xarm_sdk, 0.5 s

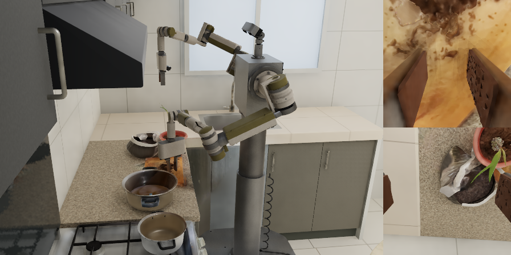R 476 -399 420, 0 -1 -100, -9 100 -1, 84. L 443 32 39, -1 -1 -100, -89 -45 1, 32. Camera 511 1776 912, -9 -93 -34, -100 10 0
right.set_servo_cartesian([476.3, -399.1, 419.5, -179.6, 0.1, -175.0])
right.set_gripper_position(848)
left.set_servo_cartesian([442.5, 31.6, 39.1, 179.5, -0.4, -63.1])
left.set_gripper_position(320)

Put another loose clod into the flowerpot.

right.set_servo_cartesian([476.3, -398.9, 419.3, -179.6, 0.2, -174.9])
left.set_servo_cartesian([437.3, 30.3, 23.1, 179.0, -0.2, -63.0])
left.set_gripper_position(272)
